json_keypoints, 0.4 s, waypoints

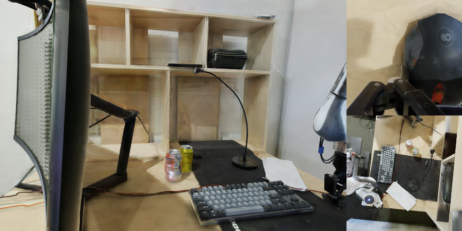R 424 -245 16, 0 0 -100, -1 100 0, 61. Camera 18 385 363, 98 -16 -14, -16 -99 2
{"arm": {"points": [423.4, -245.1, 136.1, 423.9, -285.7, 16.2, 423.3, -204.9, 16.1]}}

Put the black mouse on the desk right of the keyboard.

{"arm": {"points": [423.5, -244.9, 136.0, 423.7, -299.3, 16.1, 423.3, -191.1, 15.8]}}
